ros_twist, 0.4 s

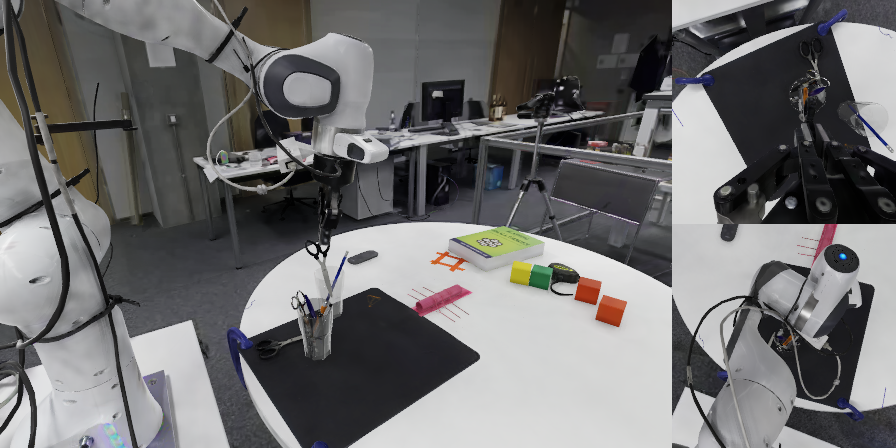R 406 6 297, -13 12 -99, 31 95 7, 8. Camera 132 -586 579, 42 83 -37, 89 -46 -3

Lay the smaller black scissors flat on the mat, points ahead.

twist: {linear: {x: -0.022, y: -0.043, z: -0.089}, angular: {x: 0.08, y: -0.30, z: 0.21}}
gripper: {position: 0.000}
